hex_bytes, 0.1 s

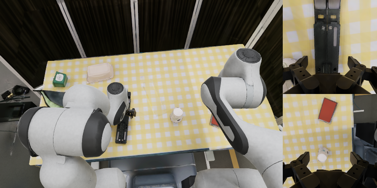R 301 808 388, -1 100 2, -1 2 -100, 85. L -128 1068 426, 0 100 0, 100 0 -7, 85. Camera 1121, -2 88 47, 100 2 0

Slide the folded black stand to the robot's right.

8008008008008008000037FA804828800800800003
